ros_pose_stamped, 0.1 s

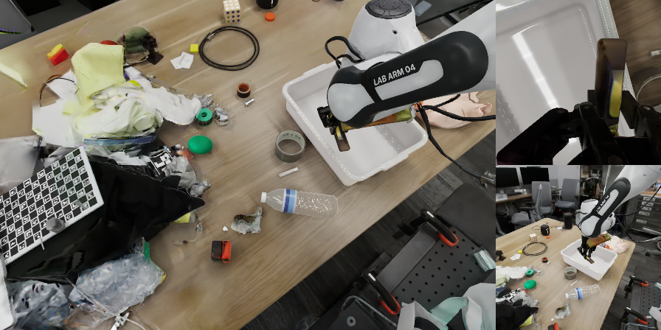R 512 -48 152, -1 -1 -100, 49 87 -1, 27. Camera 310 406 826, 35 -28 -89, -62 -78 0
pose: {position: {x: 0.5125, y: -0.0475, z: 0.1515}, orientation: {x: -0.251, y: -0.968, z: 0.006, w: 0.006}}
gripper: {position: 0.0266}

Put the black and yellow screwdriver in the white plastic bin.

pose: {position: {x: 0.5506, y: -0.0801, z: 0.1465}, orientation: {x: -0.223, y: -0.975, z: -0.001, w: 0.000}}
gripper: {position: 0.0001}
